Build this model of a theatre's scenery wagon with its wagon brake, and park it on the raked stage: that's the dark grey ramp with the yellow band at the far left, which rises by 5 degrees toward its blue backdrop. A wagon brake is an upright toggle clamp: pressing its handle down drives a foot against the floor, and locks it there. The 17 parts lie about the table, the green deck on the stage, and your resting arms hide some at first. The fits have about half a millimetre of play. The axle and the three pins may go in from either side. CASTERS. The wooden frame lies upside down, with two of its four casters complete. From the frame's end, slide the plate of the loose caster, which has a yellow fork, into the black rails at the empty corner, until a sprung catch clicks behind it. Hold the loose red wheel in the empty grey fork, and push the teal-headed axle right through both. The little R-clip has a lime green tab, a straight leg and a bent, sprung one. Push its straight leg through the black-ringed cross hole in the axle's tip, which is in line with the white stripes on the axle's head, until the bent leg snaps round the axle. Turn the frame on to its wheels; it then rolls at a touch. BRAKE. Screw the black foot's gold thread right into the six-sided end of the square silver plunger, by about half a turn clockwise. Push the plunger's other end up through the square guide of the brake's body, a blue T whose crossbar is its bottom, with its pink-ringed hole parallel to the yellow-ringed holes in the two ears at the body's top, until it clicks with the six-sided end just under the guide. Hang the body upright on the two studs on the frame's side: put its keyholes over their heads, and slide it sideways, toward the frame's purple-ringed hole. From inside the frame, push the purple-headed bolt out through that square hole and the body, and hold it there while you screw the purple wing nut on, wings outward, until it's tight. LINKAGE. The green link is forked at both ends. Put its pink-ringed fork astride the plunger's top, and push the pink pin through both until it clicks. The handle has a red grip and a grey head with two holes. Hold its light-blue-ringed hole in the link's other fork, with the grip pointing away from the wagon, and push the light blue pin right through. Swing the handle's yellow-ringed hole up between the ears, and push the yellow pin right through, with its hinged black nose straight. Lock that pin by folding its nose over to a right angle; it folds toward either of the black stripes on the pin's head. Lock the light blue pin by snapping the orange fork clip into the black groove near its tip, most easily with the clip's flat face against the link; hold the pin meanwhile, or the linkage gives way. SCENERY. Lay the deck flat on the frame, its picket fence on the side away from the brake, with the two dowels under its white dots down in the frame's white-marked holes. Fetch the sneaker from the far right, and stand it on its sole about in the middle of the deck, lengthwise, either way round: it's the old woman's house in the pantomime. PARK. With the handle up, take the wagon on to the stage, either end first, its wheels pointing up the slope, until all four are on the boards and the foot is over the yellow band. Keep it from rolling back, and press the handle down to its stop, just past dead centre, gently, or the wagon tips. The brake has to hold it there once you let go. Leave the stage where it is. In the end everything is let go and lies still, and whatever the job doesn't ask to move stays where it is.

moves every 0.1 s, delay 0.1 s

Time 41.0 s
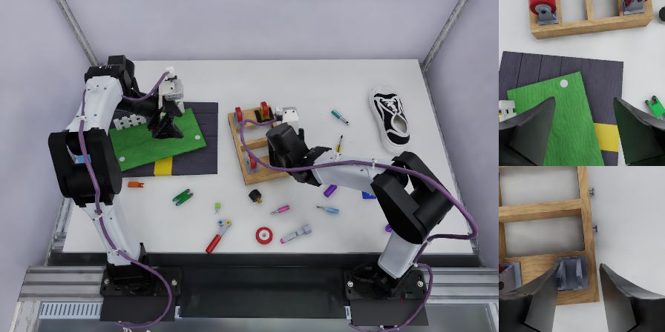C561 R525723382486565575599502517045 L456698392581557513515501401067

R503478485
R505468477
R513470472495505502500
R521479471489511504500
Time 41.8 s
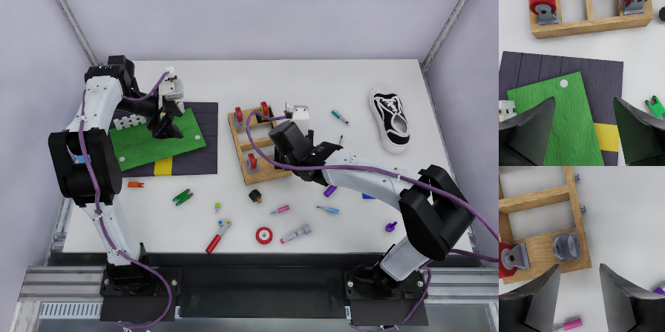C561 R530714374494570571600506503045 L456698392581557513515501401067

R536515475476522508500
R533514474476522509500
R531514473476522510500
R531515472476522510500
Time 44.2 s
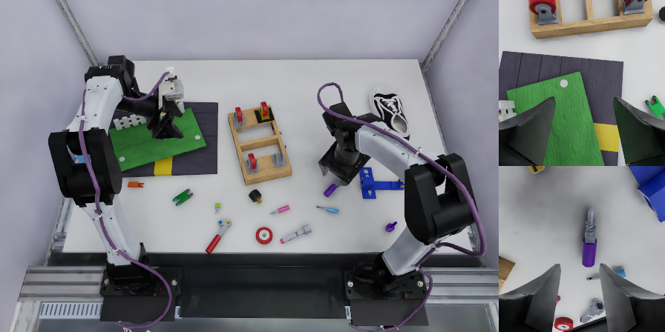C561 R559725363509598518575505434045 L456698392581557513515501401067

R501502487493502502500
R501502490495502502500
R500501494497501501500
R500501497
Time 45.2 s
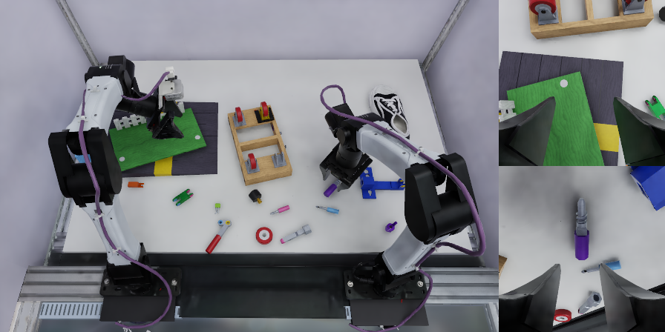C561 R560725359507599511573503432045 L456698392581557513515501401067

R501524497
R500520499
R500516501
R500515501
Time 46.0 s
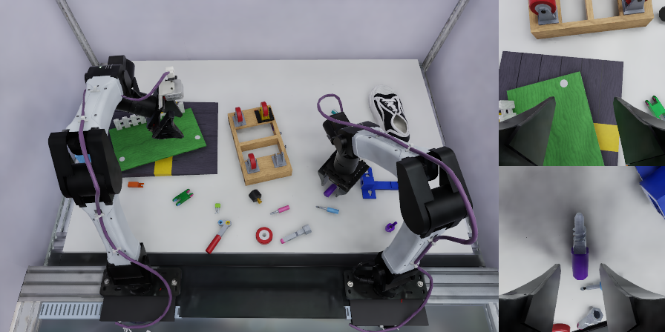C561 R560733359507599511573502432045 L456698392581557513515501401067

R500510499
R501507498
R501506498
R501506497
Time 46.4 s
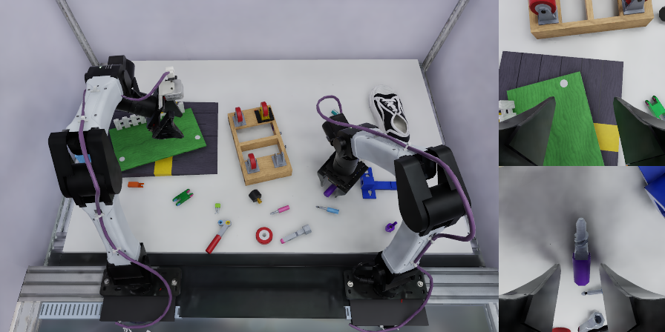C561 R560735360507599511573503432045 L456698392581557513515501401067

R501505497
R501504497
R500502499
hold
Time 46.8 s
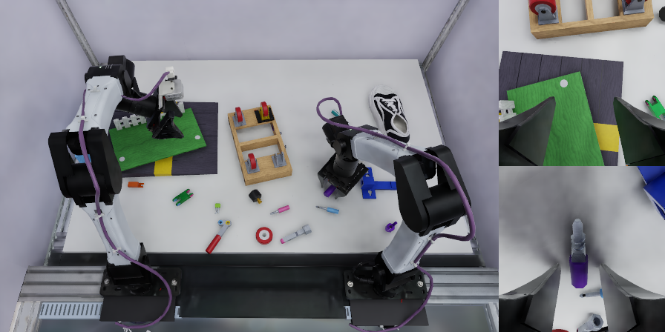C561 R560736359507599511573502432045 L456698392581557513515501401067

hold
hold
hold
hold
R501500499500500499463
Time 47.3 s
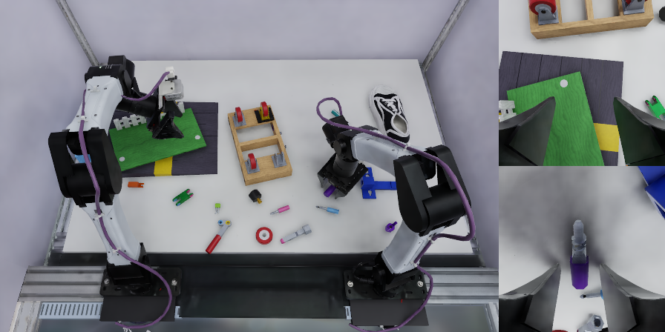C561 R560736359507599511573503432045 L456698392581557513515501401067

R501500500500500499463
R501500500500500499473
R501500500500500499491
R501500500500500499492
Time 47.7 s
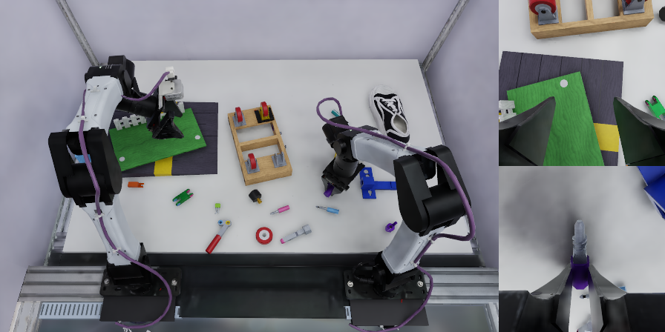C561 R560736359507599511573503432017 L456698392581557513515501401067

R501500500500500500492
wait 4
R501485499
R500471499
R500447500
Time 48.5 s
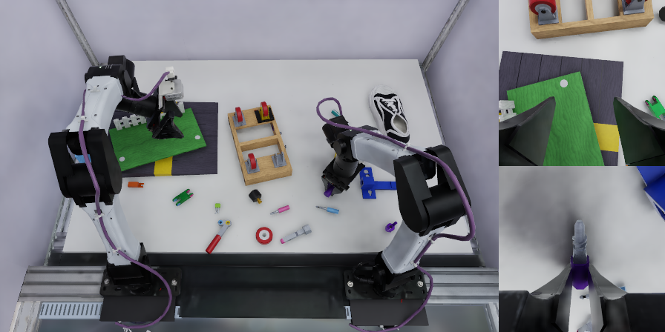C561 R560736358508599510573501432017 L456698392581557513515501401067

R498424504
R498409506503499501490
R500407499
R497414489498495499490
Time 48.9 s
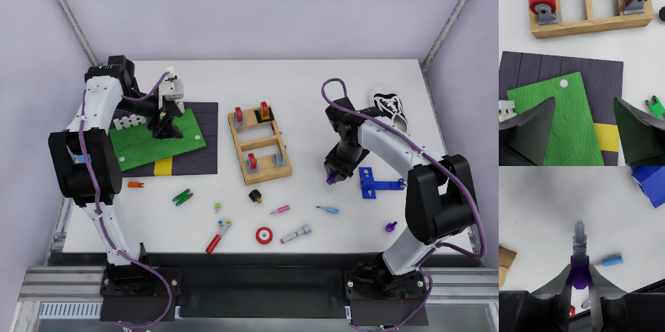C561 R559717362506599514573505432017 L456698392581557513515501401067

R493419482496491499490
R482435477496483499490
R472450475496476498490
R466471474495472498490
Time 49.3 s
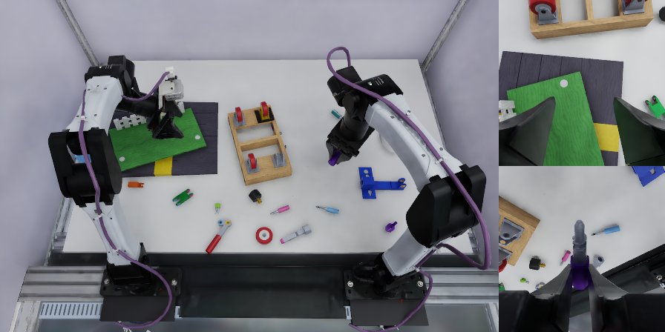C561 R555694362505598517578507438017 L456698392581557513515501401067

R464483477495470498490
R464488483497470498490
R463488486498470500490
R461489488500470501490
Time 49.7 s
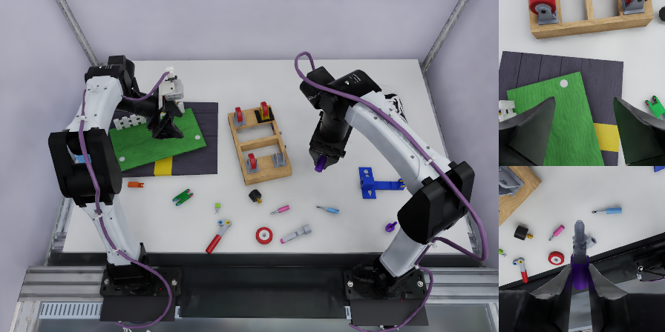C561 R544690355504599514592502462018 L456698392581557513515501401067

R461491488500470502490
R460495488500470502490
R459497489500469502490
R457499489500469503490
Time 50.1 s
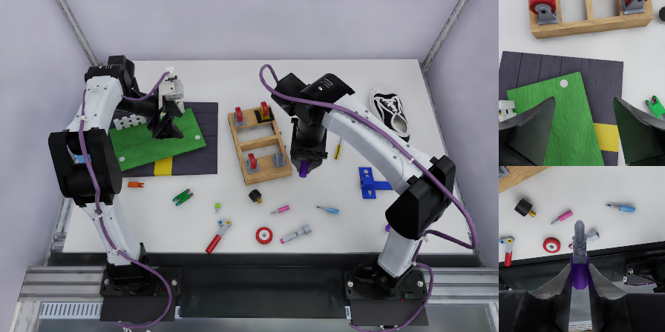C561 R533690351502599514599500489018 L456698392581557513515501401067

R456500489500469503490
R455501489500469504490
R454502490500468505490
R453505491500468506490
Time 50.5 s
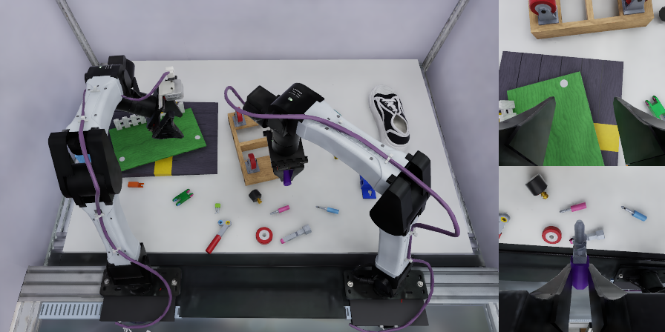C561 R523693347501599513598497517018 L456698392581557513515501401067

R452507492500468506490
R450510492500468506490
R449513491500468506490
R449515491500468507490
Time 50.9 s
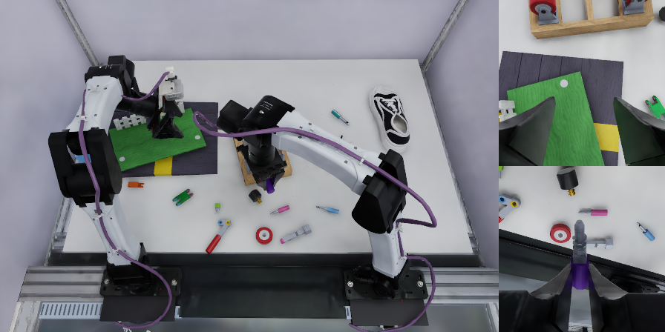C561 R512698344498599511590497544018 L456698392581557513515501401067

R449515490500468507490
R449516491500468507490
R448517491500468508490
R459510493500476507490
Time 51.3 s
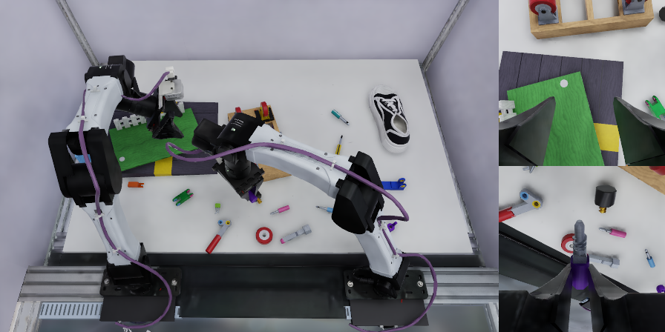C561 R500706341496599509573497568018 L456698392581557513515501401067

R461512493499476507490
R459513493499476507490
R462510494499479508490
R460516491499477507490
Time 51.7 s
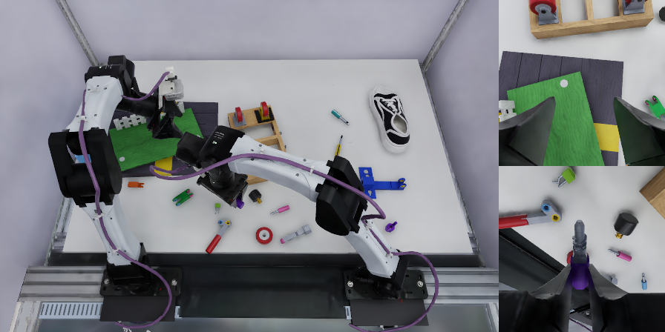C561 R492713340494600507558498582018 L456698392581557513515501401067

R460519489499476507490
R461515492499478508490
R458518491499477508490
R458518491499476507490
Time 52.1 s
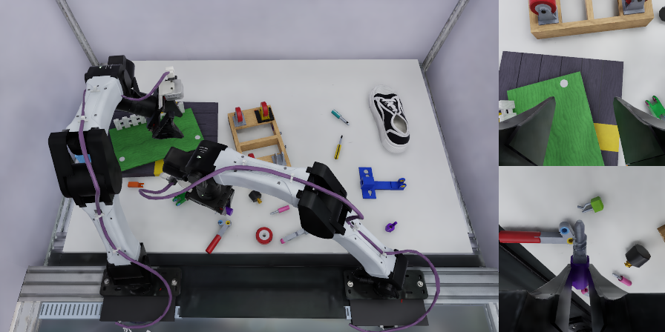C561 R484722337493600505540498592018 L456698392581557513515501401067

R459515492499478507490
R463514491498479507490
R469511491498482506490
R472508492498484506490
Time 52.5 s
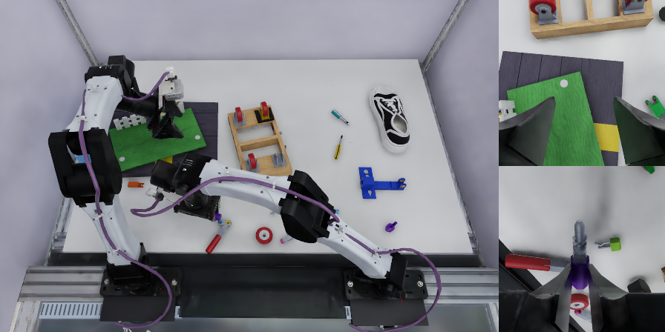C561 R476729336492600504525498597018 L456698392581557513515501401067

R474505493498486507490
R478503491498488506490
R481501491497489506490
R481497492498492506490
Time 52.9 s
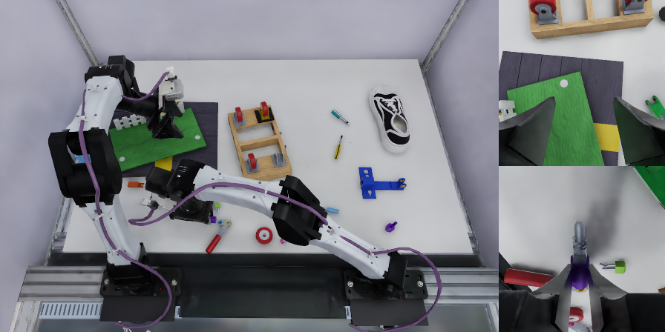C561 R473733336491600503515498599018 L456698392581557513515501401067

R483497493498494506490
R485499494498495506490
R487501493497495505490
R487504494497496505490
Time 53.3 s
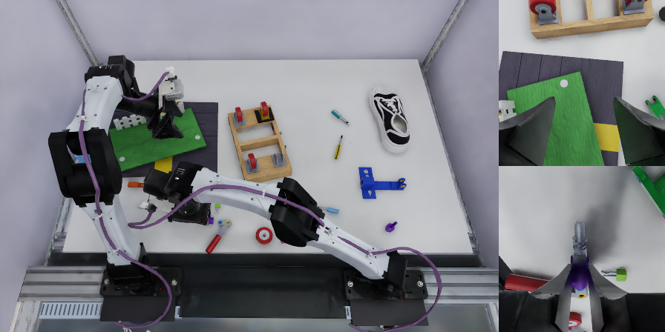C561 R471734336490599503512498599018 L456698392581557513515501401067

R489504493497496505490
R489502493497496505490
R490500493497496504490
R491498492497496504490
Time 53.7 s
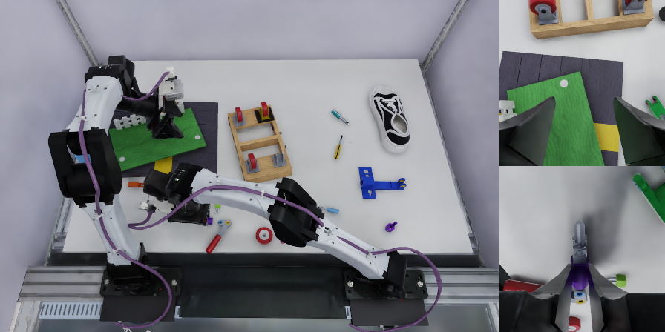C561 R470736336489599503511498599018 L456698392581557513515501401067

R491498493497497504490
R491498492497497504490
R491498492497497504490
R491498493497497504490
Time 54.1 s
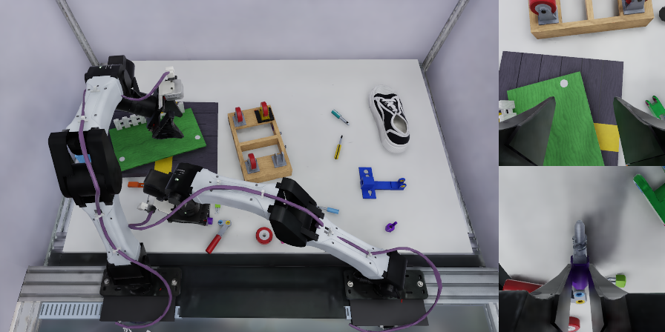C561 R470736336489599503510498599018 L456698392581557513515501401067

R491498493497498504490
R492498493497499504490
R492498494498499504490
R493498494498499503490
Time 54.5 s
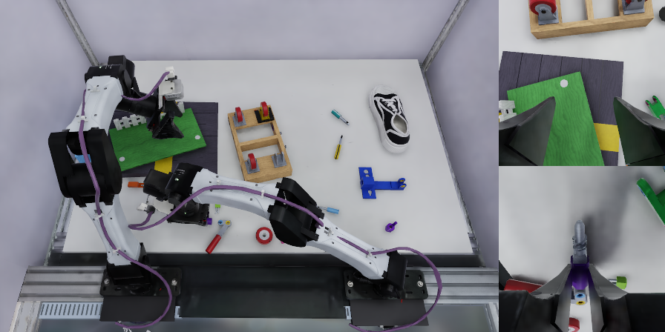C561 R469736335487599501509500600018 L456698392581557513515501401067

R497499497
R497498497
R497498497
R500499500500501500490
R503499503501501499490
R504500504502501498523
R506500505502502497523
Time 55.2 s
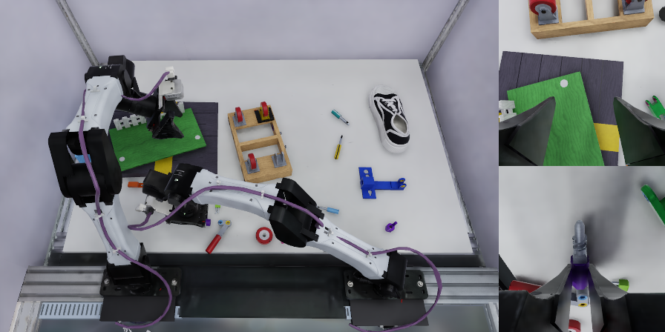C561 R469736335487599501508500600018 L456698392581557513515501401067

R506500505503502497521
R508500507503502497500
R509495508503502499500
R511490508503502501500
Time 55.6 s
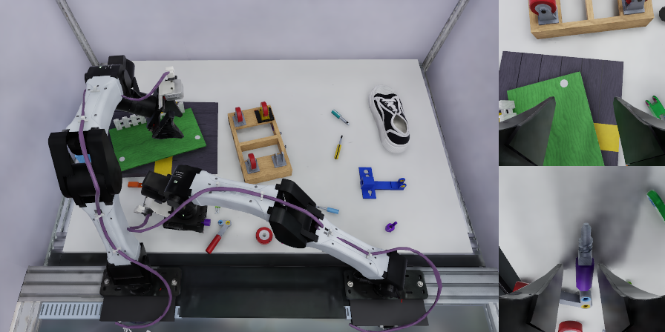C561 R468736334486599500507501600040 L456698392581557513515501401067

R519483506503503502532 L513506494500499498500
R525476504503504503532 L525511488501498496500
R527470505503504504523 L536515481501497494500
R531470506503506501500 L543510479502497493500
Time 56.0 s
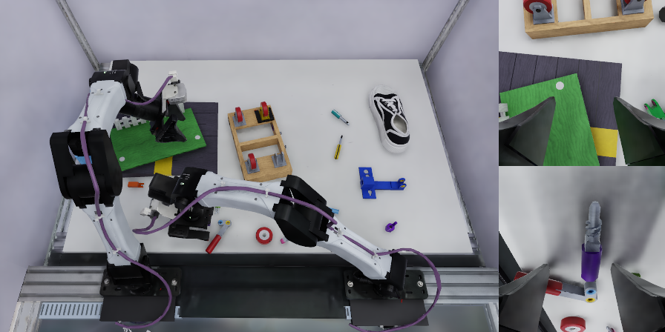C561 R473735331486599499507502600071 L459703389581557512515498401067

R535473507502508497500 L543503485506495491500
R545480504501509491500 L543502489506495490500
R541488506501509490500 L533500494505495491500
R549490504500510487500 L534499495505495490500
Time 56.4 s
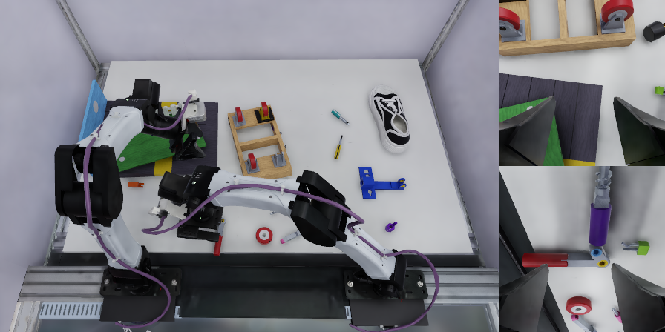C561 R480730329486599498509503600072 L472709381583554513517497402067

R553488504500510486500 L535500494505495490500
R559486504500511484500 L538503488505495490500
R552484506501510486500 L533500491505497491500
R547484506502509487500 L527497497506495492500
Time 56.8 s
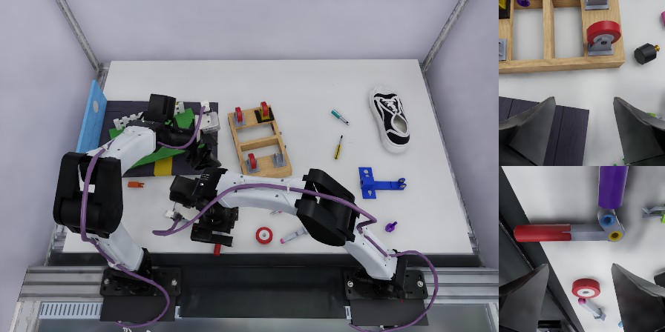C561 R491730326496600495514505599072 L482713377586548515519496402067

R544486506502508488500 L522496500506495493500
R543488505502507488500 L520497498506495494500
R540487506503507489500 L519496497505496494500
R535487508503507490500 L516495498505496495500
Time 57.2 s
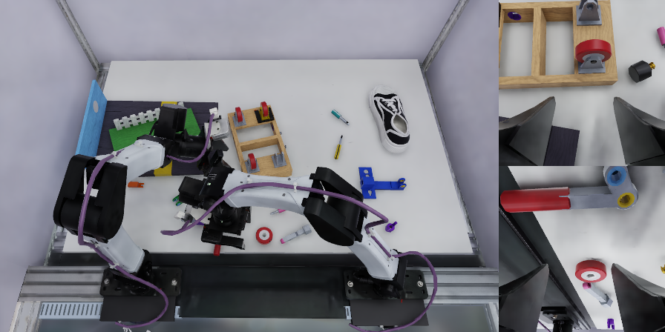C561 R498729324503600493518507598072 L489715375588544518521497402067

R532487509504506491500 L512494500505496495500
R530488510504506491500 L510494500505497496500
R531489510504506491500 L510495499505497496500
R530488510504505491500 L509496498504497497500
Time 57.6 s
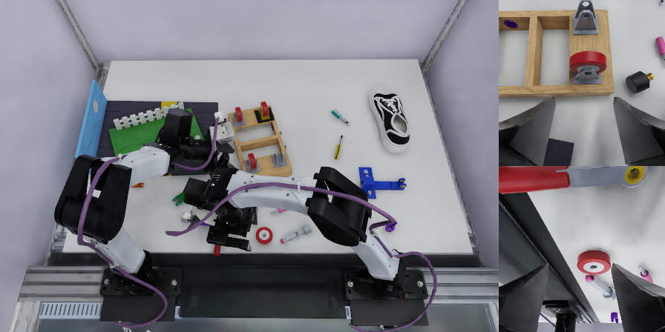C561 R503729323506599492520507598072 L493716374589541520523498403067

R531488511504505491500 L509497497504497497500
R528487511504505491500 L507496498503498497500
R525488512504505492500 L504495499503498498500
R522488512504504493500 L502495500503498498500
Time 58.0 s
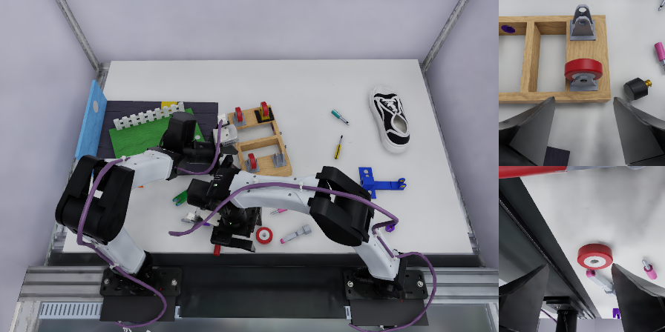C561 R505729322508599491521507597072 L495716373589540521524498403067

R521489512504504493500 L501496500503498498500
R521489512505504493500 L501496499503499498500
R521489512504504493500 L501497498503499499500
R519490511504503494500 L501496499
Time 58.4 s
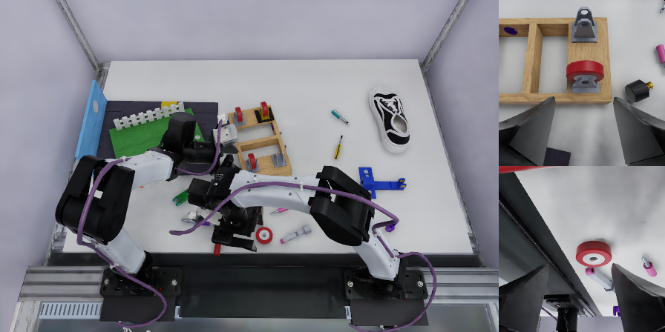C561 R506728323510599492523506597072 L495716373589539522525498403067

R514492507503502495500 L501495500
R508496503502501497500 L500496501
R504500499
R500502499 L499502500
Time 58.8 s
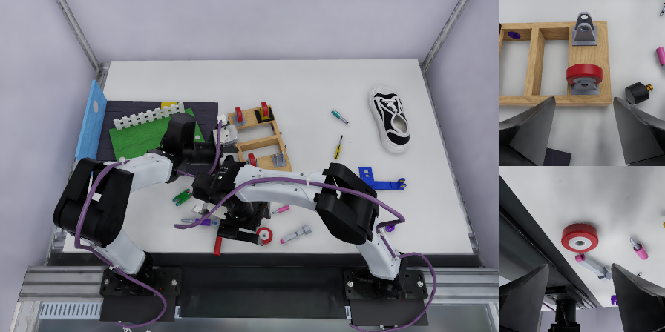C561 R510725326514599495526501597072 L496714373589538524525501403067

R499502499
R497501499
R497500499
R497501499
R497500499
R497501499
R497500500
R497500500
R498500500
R498500500
R498500500
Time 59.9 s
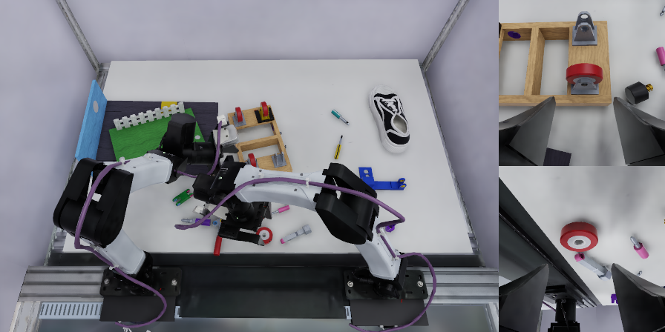C561 R511726326514599495526501597072 L495715373589538524525501403067

hold
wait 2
R501511499 L505503501
R502520499 L509504502
R503527498 L512505503
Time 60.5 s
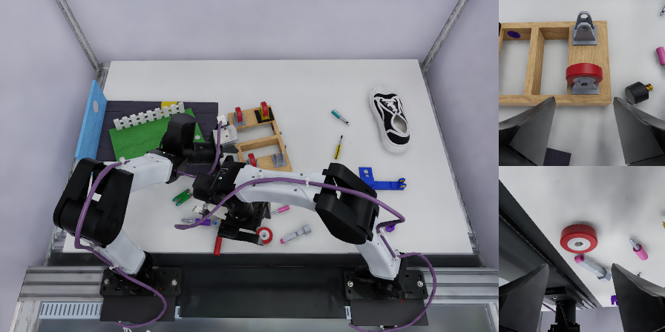C561 R511727326514599495526501597072 L496715373589538524525501403067

R502527499 L515504505
R499524500 L516500509
R499522500 L516496511503499498500
R500520500 L513493512504498497500
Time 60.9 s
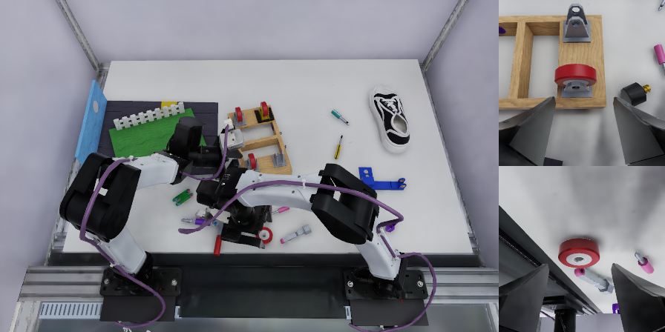C561 R511732326512599496526501597072 L499719372589541521524498403067

R502517499 L513492512504498497500
R502514499499500497500 L513492512504499497500
R504513498498500496500 L514494511503499498500
R505512498498500496500 L514494511503499498500
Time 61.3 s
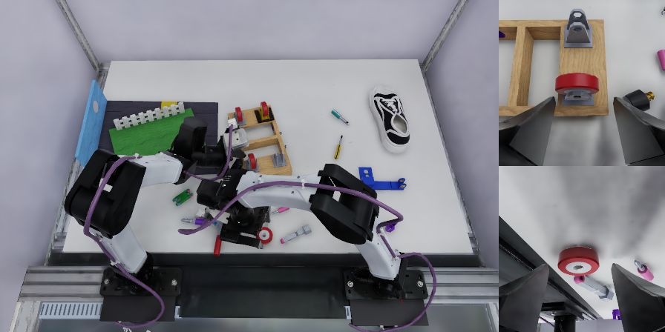C561 R510733326510599497526500597072 L501720373589541521524498403067

R505512498498500496500 L513493511504499497500
R505512498498500496500 L510492510504499497500
R504511498498500496500 L508491510504499497500
R503508498499500497500 L507490509504499498500
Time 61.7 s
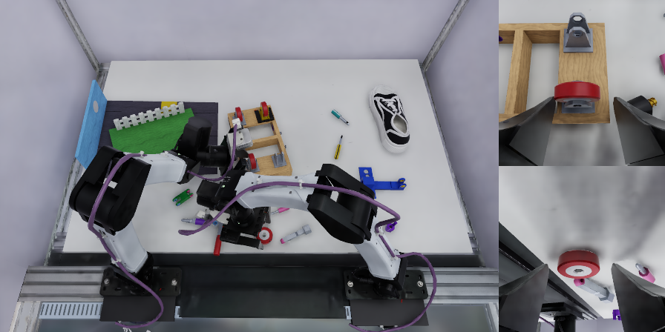C561 R511735326512599496526501597072 L503721373589541521524498403067

R502503499 L506490509504499498500
L506490508503499498500
L506491507503499498500
L505492507503499498500
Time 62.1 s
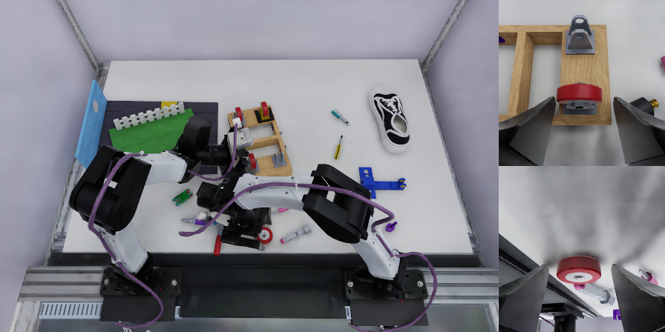C561 R511737326514599495526501597072 L503720374589540522525498403067

L503495505
L501498503
hold
hold
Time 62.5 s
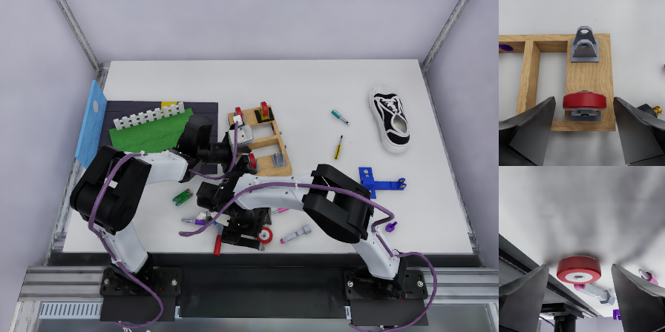C561 R511737326514599495526501597072 L504719376589538524526500403067

hold
hold
R501499499500500500462 L500500499500500500468
R501500499500500500462 L500500499500500500468
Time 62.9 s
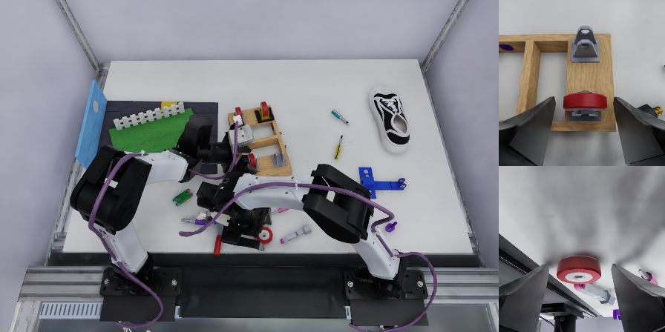C561 R511737326514599495526501597062 L504719376589538524526500403058

R500499500500500500472 L500500500500500500477
R499500500500500501489 L500500500500500500490
R499500500500500501489 L500500500500500500490
R499500500500500501489 L500500500500500500490
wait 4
R504485504500498504490
R509470508501497506490
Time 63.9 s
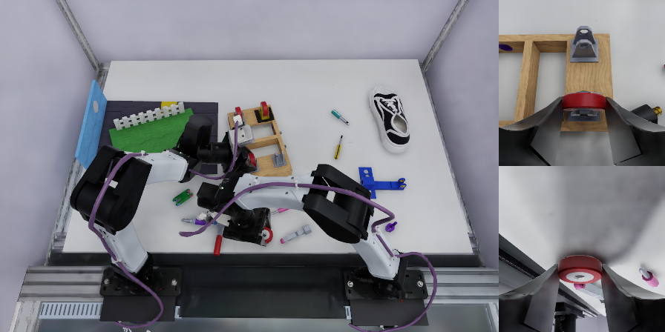C561 R512737326515599495526501597046 L504719376589538524526500403046

R520457519502494513490
R526447530504492521490
R533444538505490525490
R532447542506488528490
